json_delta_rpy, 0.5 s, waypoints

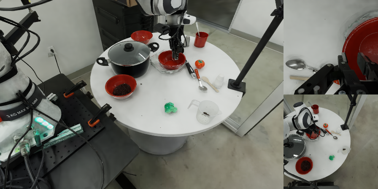R 674 -111 111, -13 -21 -97, 49 84 -25, 25. Camera 61 -467 594, 45 47 -75, 69 -72 -4

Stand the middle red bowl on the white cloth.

{"arm": {"position": {"x": -1.2, "y": -22.1, "z": -41.5}, "rotation": {"roll": 0.0, "pitch": -0.1, "yaw": 0.1}}}
